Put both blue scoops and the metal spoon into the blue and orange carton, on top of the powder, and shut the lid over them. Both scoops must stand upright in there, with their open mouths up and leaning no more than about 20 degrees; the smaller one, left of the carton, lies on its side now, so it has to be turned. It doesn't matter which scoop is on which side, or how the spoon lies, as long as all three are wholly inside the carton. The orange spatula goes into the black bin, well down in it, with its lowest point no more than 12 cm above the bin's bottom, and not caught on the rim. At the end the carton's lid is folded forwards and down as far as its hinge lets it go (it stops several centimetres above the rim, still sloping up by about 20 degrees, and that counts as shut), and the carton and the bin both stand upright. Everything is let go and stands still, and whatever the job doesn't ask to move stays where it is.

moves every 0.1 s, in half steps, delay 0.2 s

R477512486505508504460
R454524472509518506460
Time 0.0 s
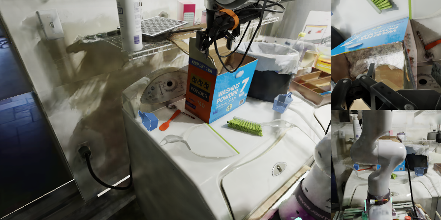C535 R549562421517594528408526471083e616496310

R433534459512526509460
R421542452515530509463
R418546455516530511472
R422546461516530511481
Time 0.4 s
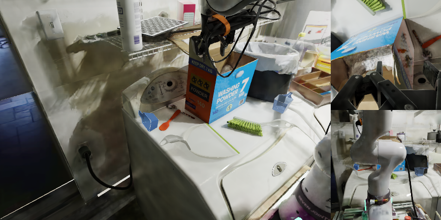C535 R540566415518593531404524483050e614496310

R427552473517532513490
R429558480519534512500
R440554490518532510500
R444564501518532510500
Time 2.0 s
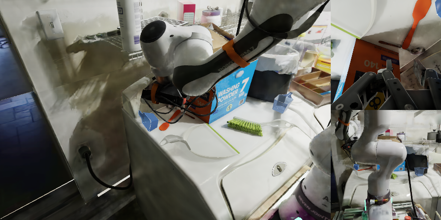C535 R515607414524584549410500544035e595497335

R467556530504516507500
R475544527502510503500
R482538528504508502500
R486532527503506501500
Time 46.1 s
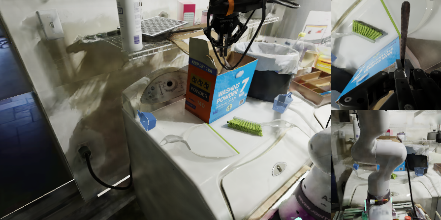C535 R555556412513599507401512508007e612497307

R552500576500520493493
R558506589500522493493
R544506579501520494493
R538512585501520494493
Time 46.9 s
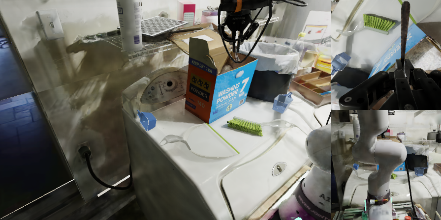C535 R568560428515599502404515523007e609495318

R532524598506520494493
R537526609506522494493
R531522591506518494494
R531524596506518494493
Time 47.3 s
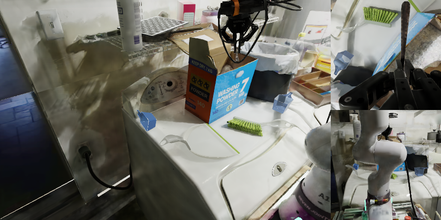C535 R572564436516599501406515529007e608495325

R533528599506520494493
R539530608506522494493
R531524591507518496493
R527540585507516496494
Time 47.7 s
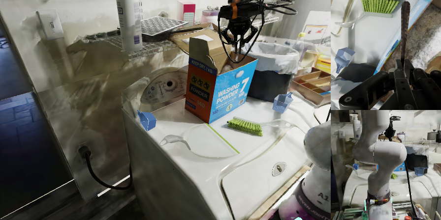C535 R577568446517599499408516536007e607495333

R523556580506514494493
R524570577506514494493
R521584567506512494494
R517594558506508494493
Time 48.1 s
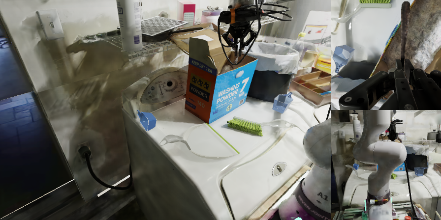C535 R580575453517599498410516541007e607496341

R512600546506506494494
R510576536506504494493
R508580532509504495493
R510582531509504495493
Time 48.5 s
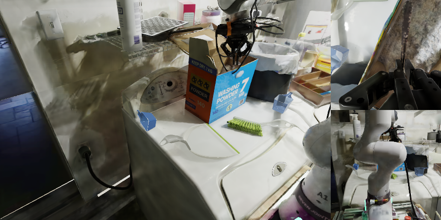C535 R581587458517599497411516543007e606498347

R509580530509504495493
R510574527506504494493
R509552525506504494493
R509544525507504493494
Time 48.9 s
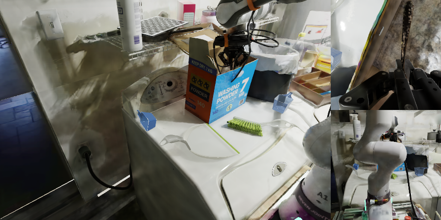C535 R581598459517599497411516543007e606499351

R509538525509502495493
R509536523509502495494
R508534521509502495494
R508532521509502495494
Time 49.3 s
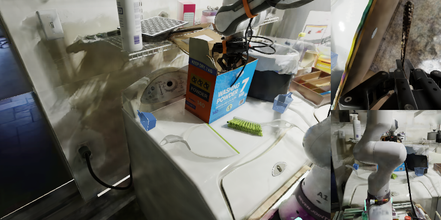C535 R581604460517598497411517543007e606500353

R508530521507504496493
R507532519507502496494
R507538519506502494494
R507538519506502494493
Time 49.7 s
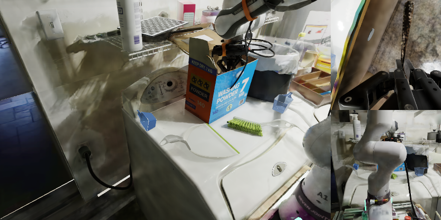C535 R581605460517599498412516544007e606500354

R508534521506502494493
R505530520507502496493
R505526520507502496514
R505524520507502496509
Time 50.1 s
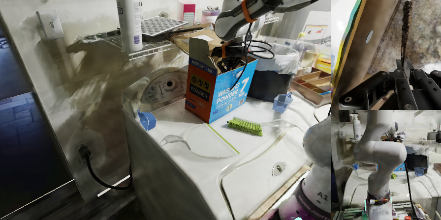C535 R581607460517598498412517544007e606500355

R507522519507502496509
R505516516504502495500
R502506511
R499498506
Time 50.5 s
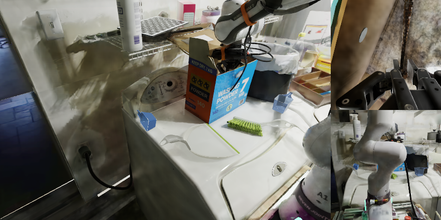C535 R582611462519598499412517545015e605501356

R498492504
R498490504
R499492503
R501494502
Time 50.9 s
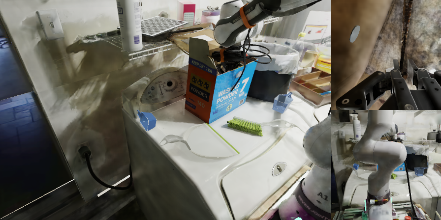C535 R582611463520598500412517545015e605501357

R502496499
R502498496
R502498496
R501498494
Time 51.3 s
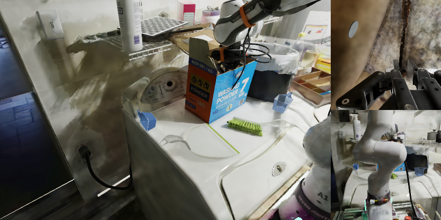C535 R582610463520598501412517545015e605501357

R501498494
R501498494
R501498494
R502498496
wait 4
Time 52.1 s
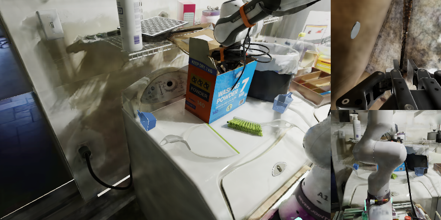C535 R582610463520598500413518545015e605501356

R502460496501486502500
R505420492501470502500
R505382490501464502500
R505360485503466501500
R497350480506480501500
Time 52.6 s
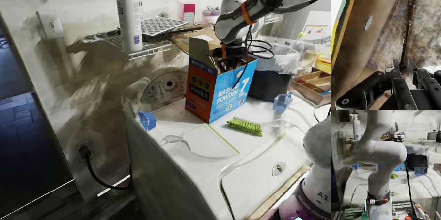C535 R583602463521598502409518536015e606499353

R489350479508494502500
R468372449509504504500
R452394422512508504500
R444436405510510505500
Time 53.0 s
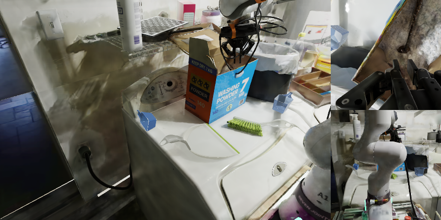C535 R583576459522597509407518532015e607496340

R444470398509510504500
R449496395508510505500
R464510419505508504500
R468514421505508504500
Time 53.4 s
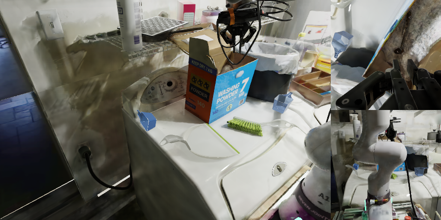C535 R576568448523596513408517535015e608495329

R466512418507510503500
R459510410508510505500
R464508423507508503500
R465506421507508503500
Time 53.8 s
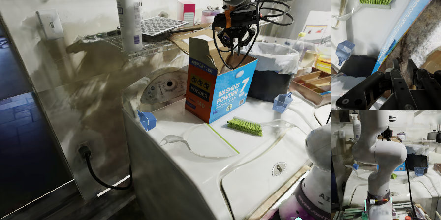C535 R570567436524596516409516539015e609495318

R465506416507508503500
R460506409508510505500
R465508425505508504500
R459510426507508503515
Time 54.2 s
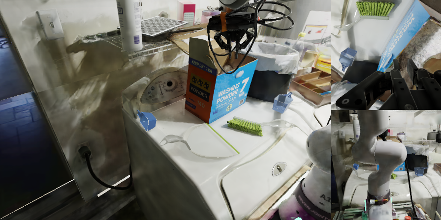C535 R566566427525595518410515542015e610496311

R451512429507510503515
R441516424507510503512
R450516439505508504500
R443518446505508504500
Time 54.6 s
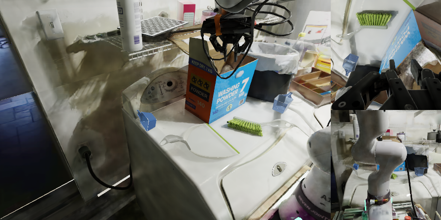C535 R558565415526594522412513546031e612498303

R434522454505510504500
R419526453505512504500
R430526463504510502500
R423526467502508503500
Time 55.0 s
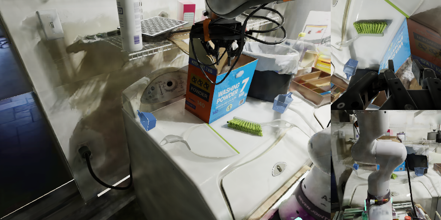C535 R551566409526593525413511549031e611499300

R415526473502508503500
R402526474502510503500
R416524482500508504500
R411524482499508503500
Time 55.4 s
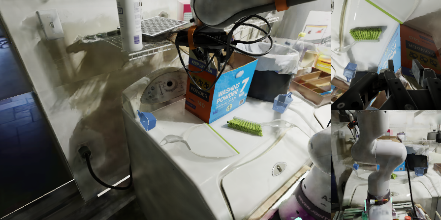C535 R541568403528592528415510552031e609499301

R411524485501510502500
R401524481503510501500
R420522488503508501500
R418524489502508499500
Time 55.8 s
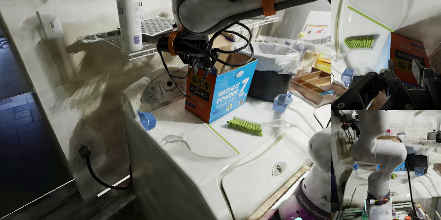C535 R528570398528591531417507555031e606498305

R415524489502510499500
R404526486503510501500
R417524491501508502500
R417536495501508502500
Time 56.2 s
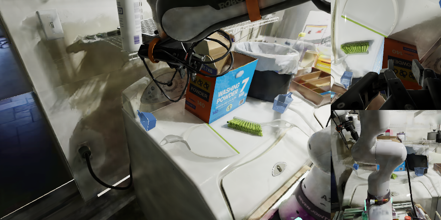C535 R519572395529590533419505558031e602497311

R416546498501510502500
R407558499501510502500
R422552499498508501500
R426564506497508502500
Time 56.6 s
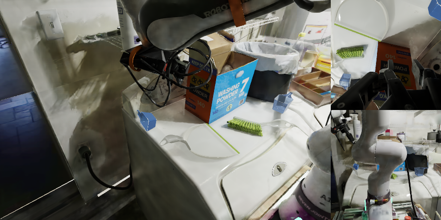C535 R508576393532587537421503561031e597496323

R430576513497510502500
R429590514499510503500
R438580503495508503500
R441586504495508503500
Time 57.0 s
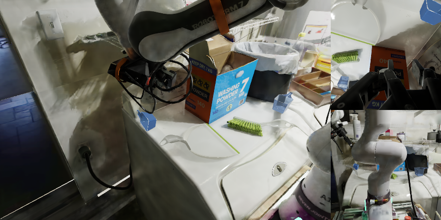C535 R502583396533586540423501564031e592498335

R446588508497508502500
R446596515499508503500
R454582510498506501500
R454588510498508501500
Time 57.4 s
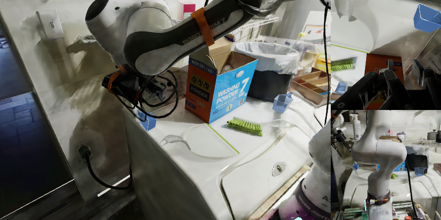C535 R496594398534585540425499566031e586502348

R452590511499508503500
R452594513501508502500
R458582507498506501500
R459576506498506501500
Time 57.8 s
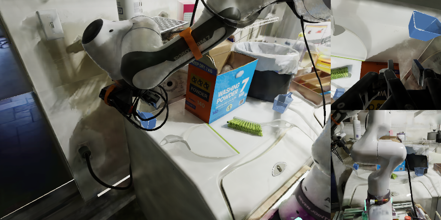C535 R492605401536584542427497568031e580508357

R463568504498506501500
R465560505
R469554503498504501500
R472546501
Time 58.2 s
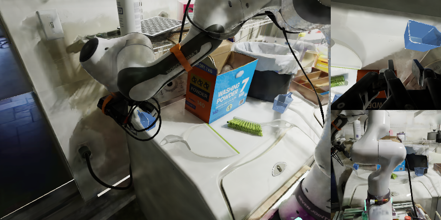C535 R488614403537583542429496570031e574513362

R474540500498504501500
R476536499
R476534496
R479534497498502501500
